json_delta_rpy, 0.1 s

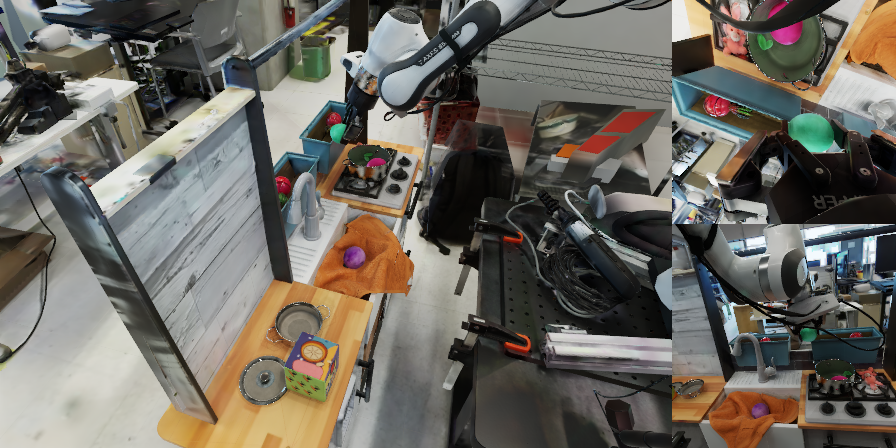R 738 -334 363, 39 -11 -91, -29 93 -24, 61. Camera 437 581 883, 25 -71 -66, -94 -34 1

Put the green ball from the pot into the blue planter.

{"arm": {"position": {"x": 6.4, "y": 10.6, "z": 1.1}, "rotation": {"roll": 1.4, "pitch": -0.7, "yaw": -0.8}, "grip": 0.24}}
